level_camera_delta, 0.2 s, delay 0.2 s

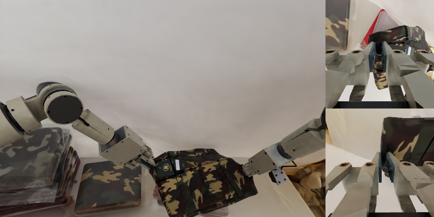R 262 431 264, 4 94 33, -93 16 -33, 9. L -41 436 289, 42 88 23, 84 -47 27, 10. Base. Camera 627, 0 60 80, 100 0 0

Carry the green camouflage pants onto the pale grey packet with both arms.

R501548500500500500491 L501543501500500500490 B500500500
